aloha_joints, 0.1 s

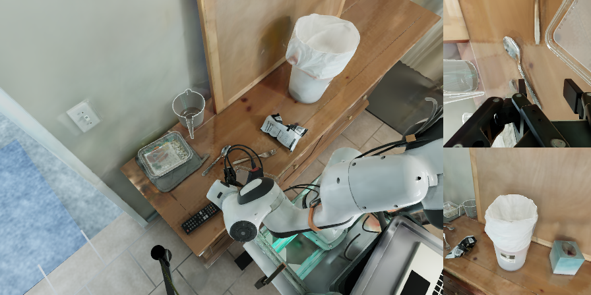R joints 28 -28 33 -166 -41 132 24, 286 197 103, 59 -40 -70, -66 27 -71, 47. Camera 9 447 1073, 36 -28 -89, -64 -76 -2
[0.495, -0.497, 0.582, -2.900, -0.721, 2.306, 0.427, 0.53]

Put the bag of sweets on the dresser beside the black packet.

[0.472, -0.518, 0.377, -2.908, -0.752, 2.488, 0.158, 0.55]
